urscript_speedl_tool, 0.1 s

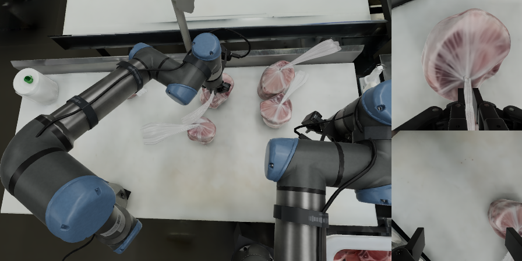R 259 705 128, 0 100 -1, -79 1 61, 87. L -49 882 359, 0 100 0, 93 0 -36, 12. Camera 1004, -13 97 23, 99 13 0

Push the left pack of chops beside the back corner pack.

speedl(in_tool([0.000, 0.000, 0.000, 0.00, 0.00, 0.00]), a=5) # right
rq_move(0) # right
speedl(in_tool([0.125, 0.140, 0.001, 0.00, -0.01, 0.05]), a=5) # left
rq_move(254) # left
